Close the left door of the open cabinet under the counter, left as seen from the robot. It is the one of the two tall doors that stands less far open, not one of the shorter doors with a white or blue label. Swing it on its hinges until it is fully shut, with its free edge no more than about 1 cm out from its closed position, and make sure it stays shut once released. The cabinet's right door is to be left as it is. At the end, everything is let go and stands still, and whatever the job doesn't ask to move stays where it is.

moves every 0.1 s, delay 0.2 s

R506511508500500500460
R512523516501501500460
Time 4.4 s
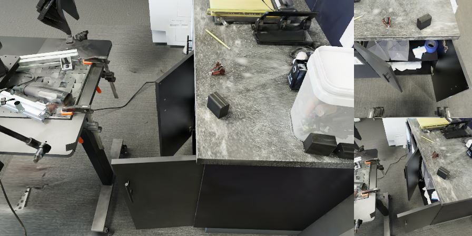C551 R422606419572569496495500400074

R520542527501501501460
R524564533501502504462
R528578534500504506483
R531581533499506505500
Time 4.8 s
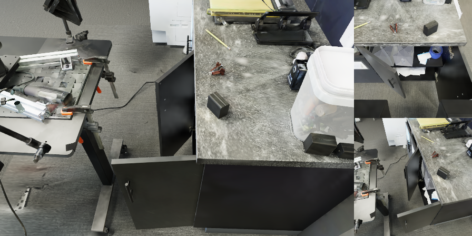C551 R426609426576565500499501400008

R533576532499507503500
R535571531499508500500
R535570530499508500500
R534571530499508500500
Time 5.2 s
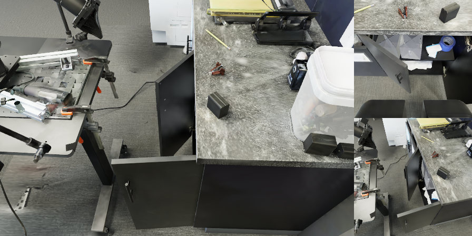C551 R435631440571570501500501400000

R533573530499507501500
R534570530499507500500
R540563530500507498500
R544558530500507497500
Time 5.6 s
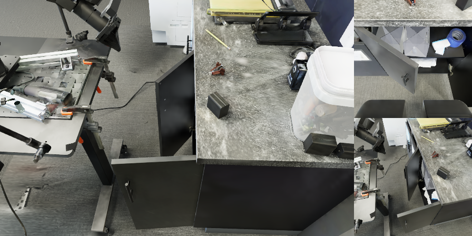C551 R444653451569572498498500400000

R545558528500507497500
R542563526500506498500
R540567520499506500500
R539571516498505502500
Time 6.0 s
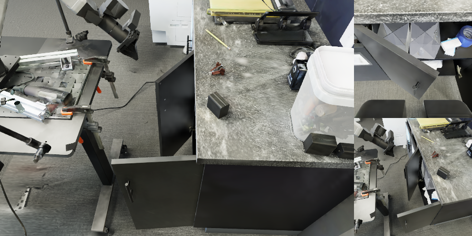C551 R458671462570571497495500400000

R539567505498505503500
R537562495498505503500
R529549481497502503500
R522541468496500503500
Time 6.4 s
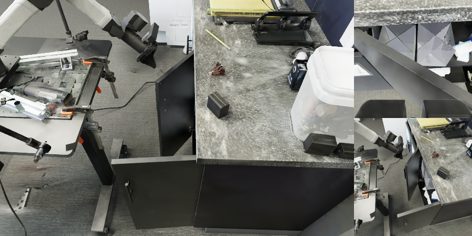C551 R475688470572569497493502400000

R517534459495498502500
R518531461495495500500
R521529470496493496500
R525528470496494493500
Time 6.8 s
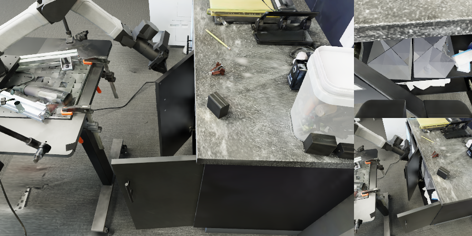C551 R487692464575565496492503400000

R528527471496494489500
R530525473496494486500
R532524476497494484500
R532522479497494483500
